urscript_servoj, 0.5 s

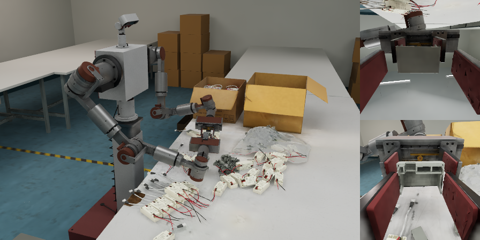R joints 135 -92 -89 -32 86 99 -102, 496 -20 167, -19 98 0, 98 19 -2, 39. L joints -97 -108 99 -98 -61 76 -111, 491 11 175, 19 -98 -11, 98 19 -1, 59. Camera 944 -1676 885, -32 88 -34, 94 34 0
servoj([2.3601, -1.6087, -1.5551, -0.5576, 1.4923, 1.7296, -1.7791]) # right
rq_move(138) # right
servoj([-1.6984, -1.8932, 1.7289, -1.7145, -1.0620, 1.3233, -1.9309]) # left
rq_move(75) # left

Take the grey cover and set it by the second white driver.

servoj([2.3603, -1.6095, -1.5551, -0.5556, 1.4922, 1.7289, -1.7805]) # right
rq_move(255) # right
servoj([-1.6993, -1.8174, 1.8222, -1.7109, -1.1145, 1.2242, -1.9635]) # left
rq_move(255) # left
